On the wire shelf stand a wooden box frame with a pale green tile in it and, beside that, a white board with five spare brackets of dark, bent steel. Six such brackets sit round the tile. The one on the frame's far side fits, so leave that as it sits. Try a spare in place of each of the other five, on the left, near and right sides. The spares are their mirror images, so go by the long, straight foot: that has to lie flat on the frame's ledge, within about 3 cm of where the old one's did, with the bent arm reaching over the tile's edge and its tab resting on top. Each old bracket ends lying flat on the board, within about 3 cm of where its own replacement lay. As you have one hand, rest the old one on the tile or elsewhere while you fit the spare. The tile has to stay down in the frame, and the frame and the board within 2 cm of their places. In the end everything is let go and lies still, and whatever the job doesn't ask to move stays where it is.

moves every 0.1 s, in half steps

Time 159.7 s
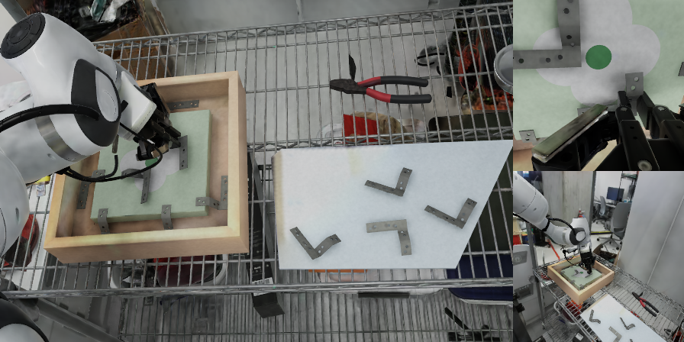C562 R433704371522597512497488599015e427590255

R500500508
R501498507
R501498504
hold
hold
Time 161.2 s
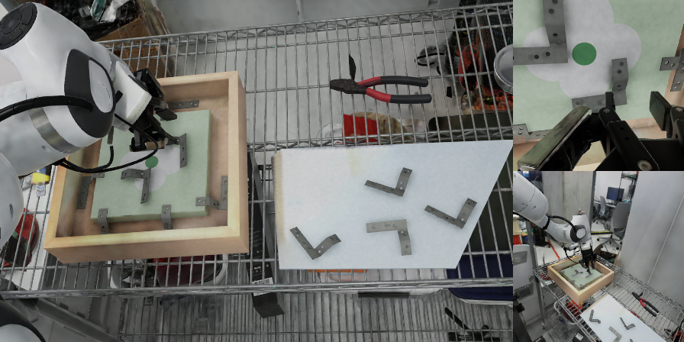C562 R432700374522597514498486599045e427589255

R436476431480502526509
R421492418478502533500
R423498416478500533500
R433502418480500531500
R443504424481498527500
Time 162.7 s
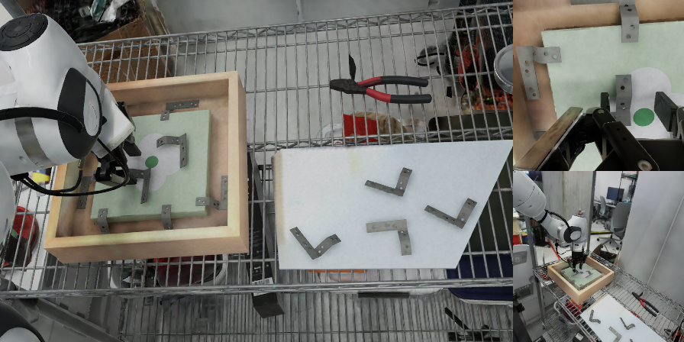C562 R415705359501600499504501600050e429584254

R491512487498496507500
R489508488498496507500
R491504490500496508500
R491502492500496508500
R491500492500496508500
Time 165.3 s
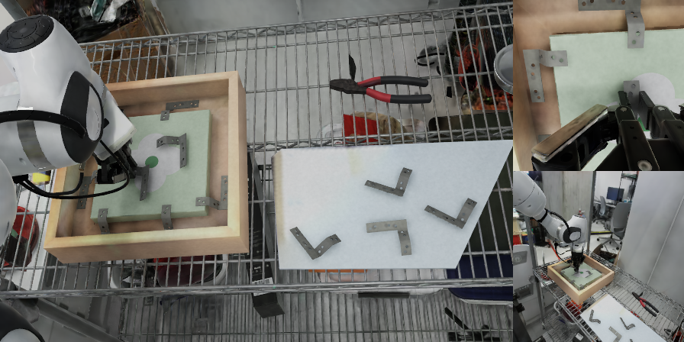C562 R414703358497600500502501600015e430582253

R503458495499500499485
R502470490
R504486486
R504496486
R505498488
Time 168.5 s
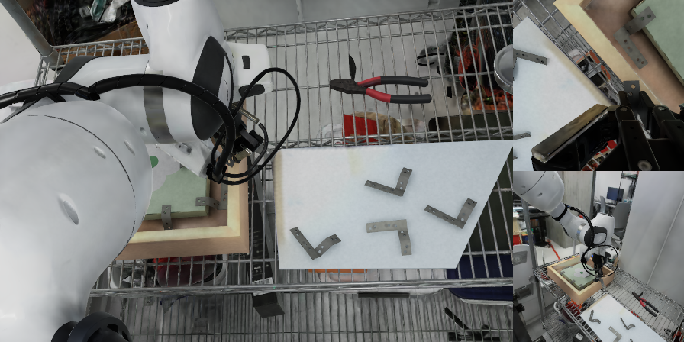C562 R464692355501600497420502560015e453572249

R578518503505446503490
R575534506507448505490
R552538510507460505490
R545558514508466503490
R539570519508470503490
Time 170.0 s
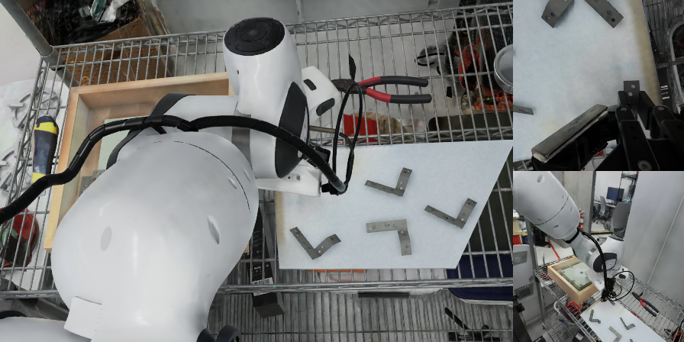C562 R482710351501600496402502522015e464583252

R505528530508498503490
R505530530508498503490
R505524530508498503490
R505520530511498503490
R507514529511498503490
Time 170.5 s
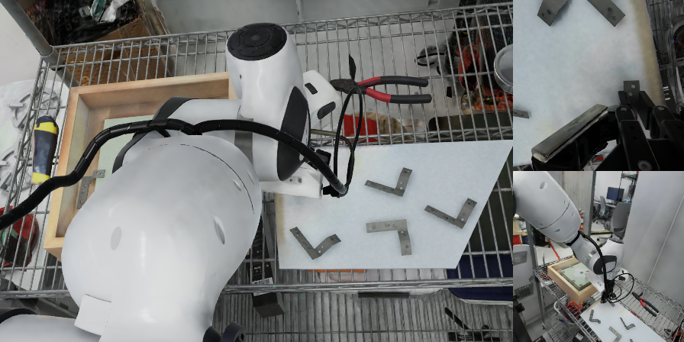C562 R482713351501600496402502522015e465585253

R505512527508498503490
R506510524508498503490
R504510526508498503490
R504510523508500503490
R503510516
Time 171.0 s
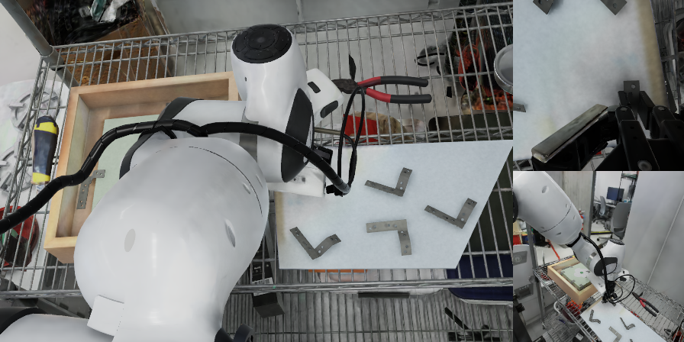C562 R483714354500600499402500521015e466586253

R502506509
R498502504
hold
R497496500
R499496499
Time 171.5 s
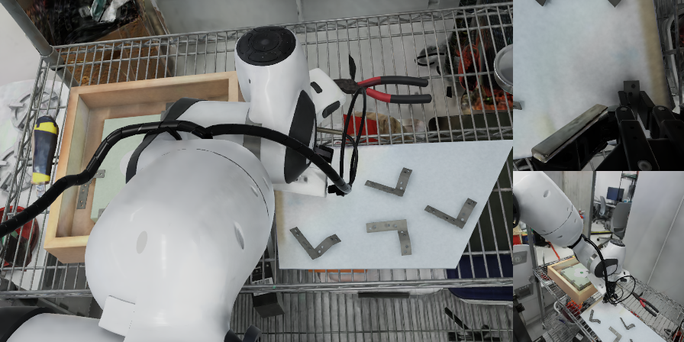C562 R483715355499600501402499521015e466587253

R500498497
R500498494
R500498494
R500498494
R500498494
R500498494
R500498494
R500498494
R500498494
R500498494
R500498494
R500498497
R500496497
R500496497
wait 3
R499500501499500499525
R499500501500500500525
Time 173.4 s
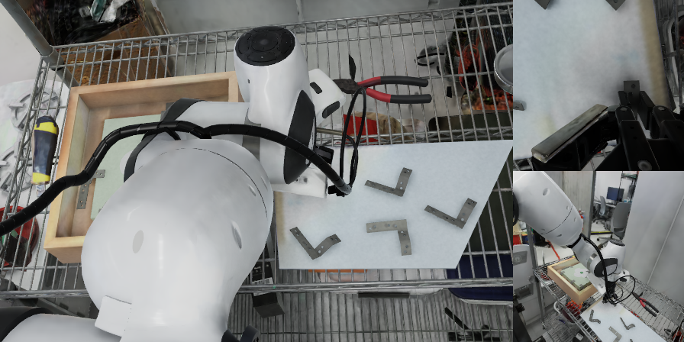C562 R483714355500600500402500521019e466586253

R499490501500500500525
R501480501500500500516
R504464499500500500507
R504452496
R528458475503496500510
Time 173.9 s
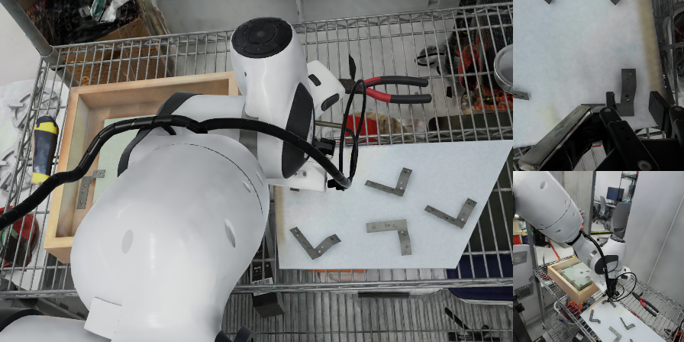C562 R484710356501600502402500521040e466584252

R551468455507490502510
R546482456507490502509
R560494450510488502500
R561500448513486502500
R564504446515482502500
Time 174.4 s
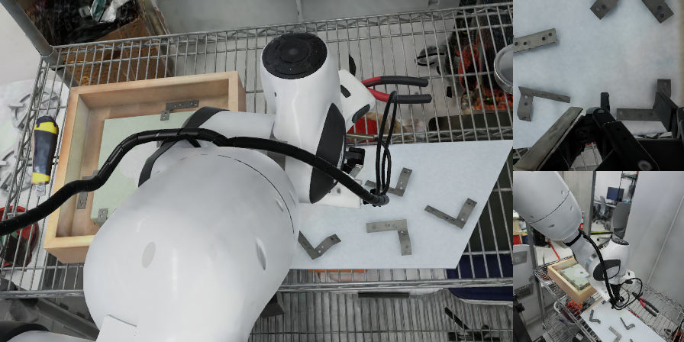C562 R495707348502600506401501516050e471577247

R568502444517482504500
R570500443518480502500
R571498445518480502500
R570496446520480501500
R568496447520482501500
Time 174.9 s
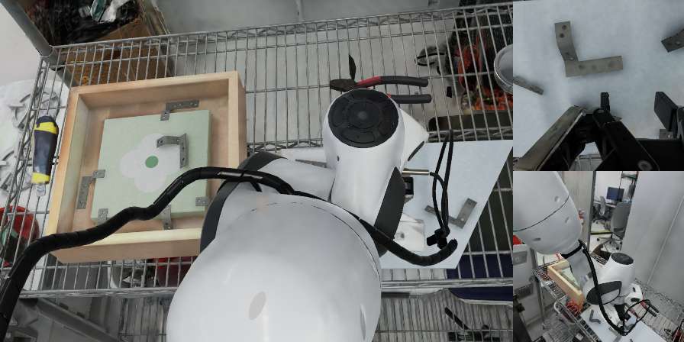C562 R510709337501599516400500507050e480572240

R567496451520482501500
R543494467514486501500
R538496474514486501500
R532498482513488499500
R532500485513488499500
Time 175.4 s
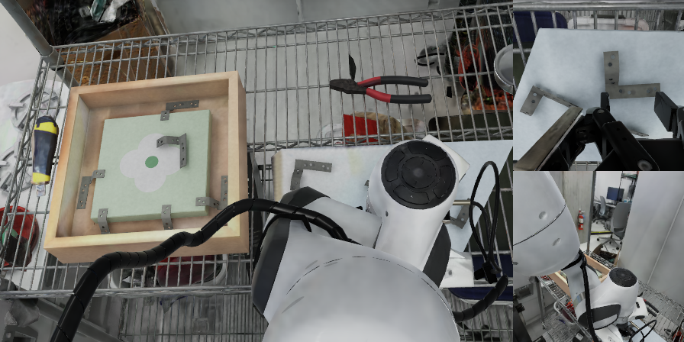C562 R520710329500597523400500499050e488571234

R532500488513490499500
R523506496510492499500
R514512504508494500500
R508518512507496502500
R505520517507496502500
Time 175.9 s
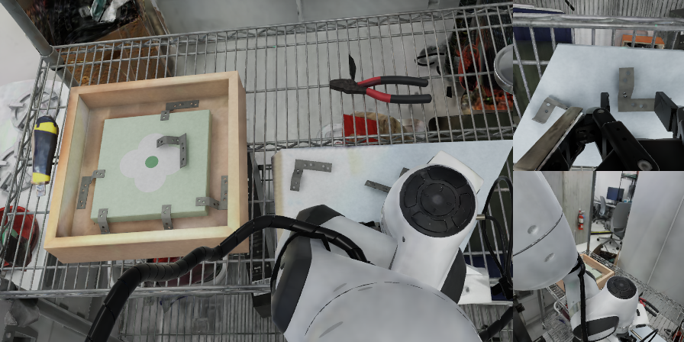C562 R523711325500597525400501497050e491571231

R506518519507496502500
R507520520507498502500
R509522519507498502500
R510524520507498502500
R511520522507498502500
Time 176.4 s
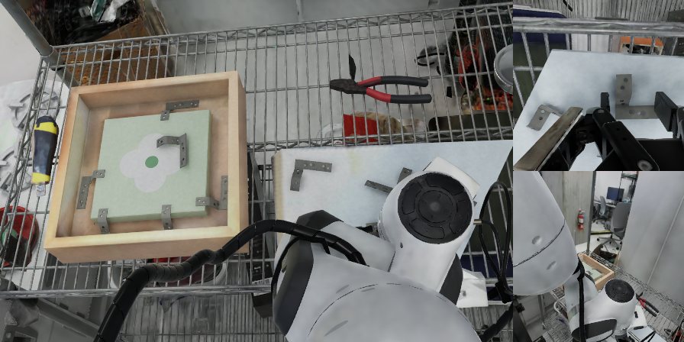C562 R522714325500597525400501496050e492572232

R513516523506498500500
R514510525507498499500
R514508525507498499500
R514508525506498500500
R514508522506498500500
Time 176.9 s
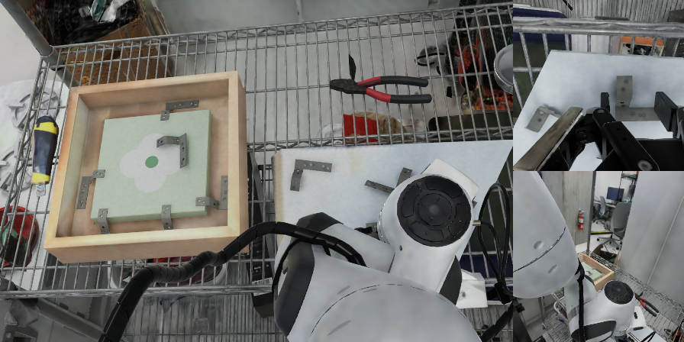C562 R523715325500597526400501496050e493573232

R513508521
R510506518
R505504512
R501502507
hold
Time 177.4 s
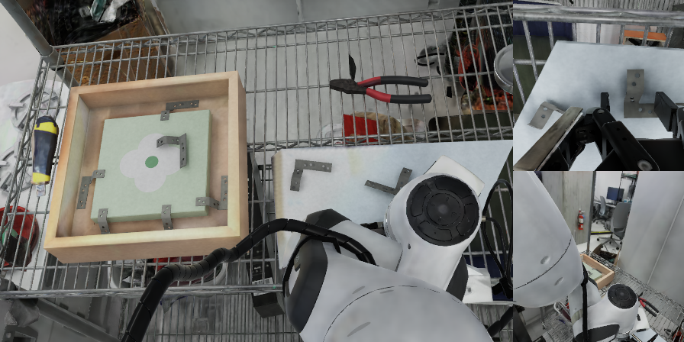C562 R524716328500596528400501495050e494576232

R497496500
R497496497
R499496496
R499498496
R499498496
R499498496
R499498496
R499498496
R499498496
R499498496
R499498496
R499498496
R499498496
R499498496
R499498496
R499498493
R500498494
R502498496
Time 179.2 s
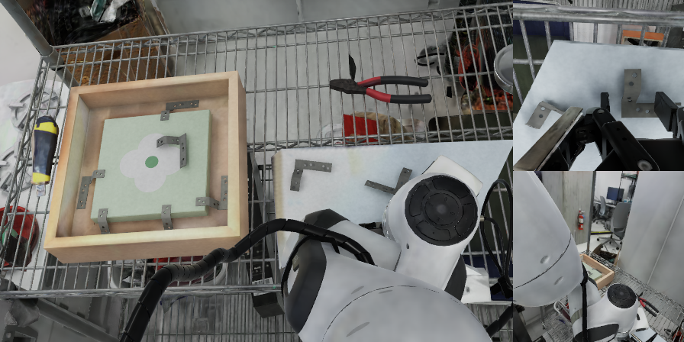C562 R524716327499596528400501495050e494576232

hold
hold
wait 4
R500500500501500501460
R500500500501500501460
R499500501501500501460
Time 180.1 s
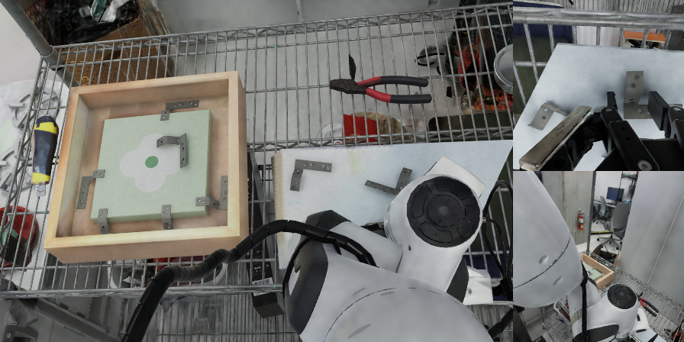C562 R524716327500596528400501495033e494575232

R497500503501500501462
R496488504501500501472
R496478504500500500481
R497462503500500500485
R497450500500500500485
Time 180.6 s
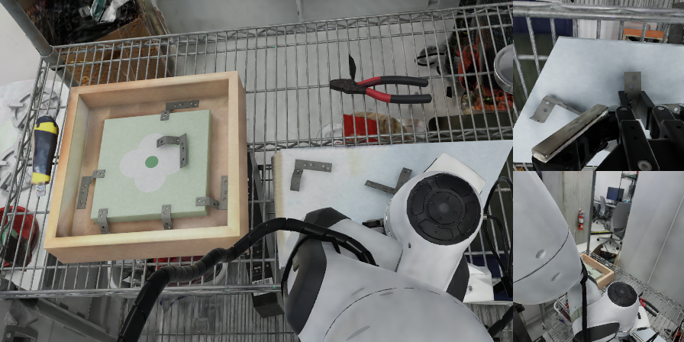C562 R524713328500596529400501495015e494574231

R497460497499500501485
R496474493
R496490490
R495498491
R493502493
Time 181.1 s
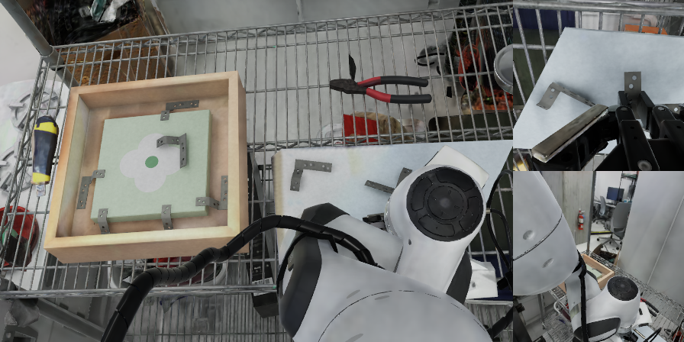C562 R525709328500596529400502495015e493571230

R495500494
R497498497
R499498499
hold
hold
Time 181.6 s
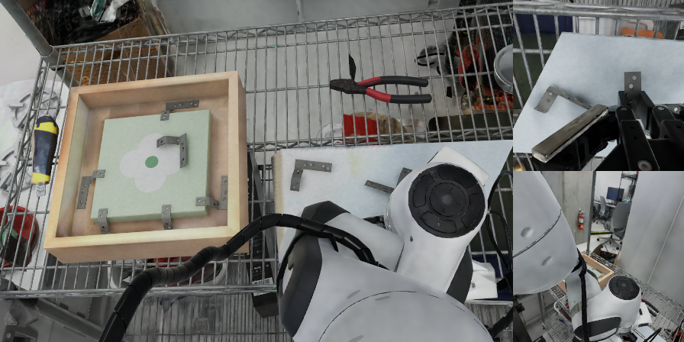C562 R524709327499596528400501495015e493570230

hold
hold
hold
R475494517497514505490
R450486531495528510490
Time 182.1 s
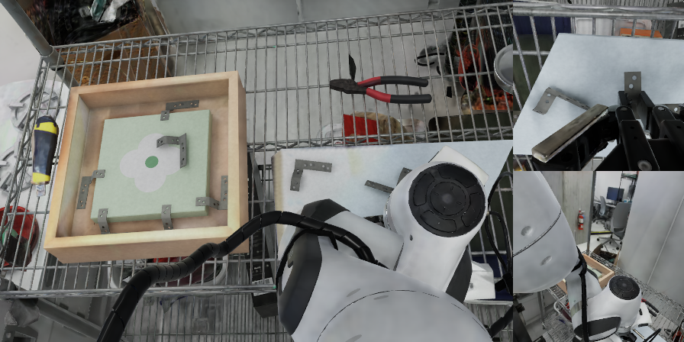C562 R523708327498596527400499498015e492570230

R450486534495530510490
R438480542492536509490
R437478543490542509490
R456484534491536508490
R451482538491538508490
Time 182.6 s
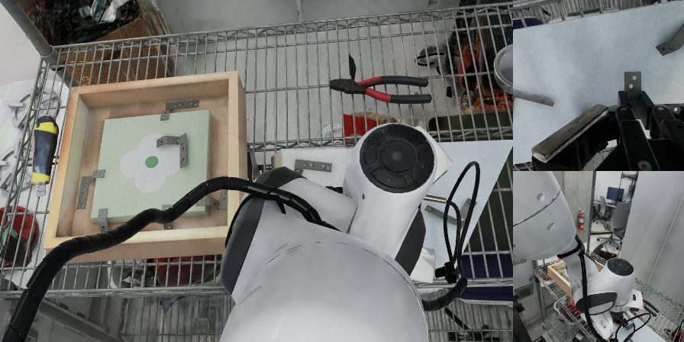C562 R509705334495597524402490519015e484568235

R447482539490542509490
R461486532490536506490
R453484537490540506490
R445484541488544508490
R458488534491536505490
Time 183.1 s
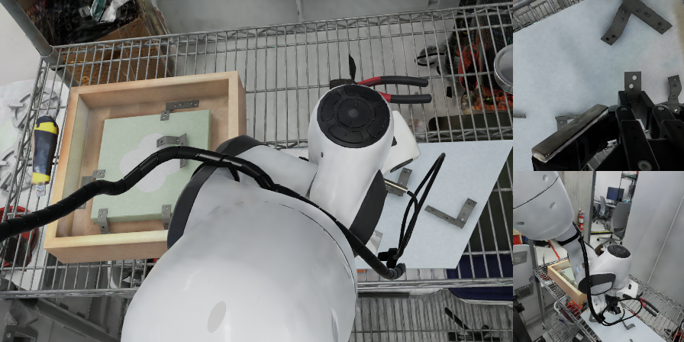C562 R498701340493598519410485541015e476567238

R450486540491540505490
R445484541488544505490
R458488534490538504490
R451486541488540505490
R445484544488544505490
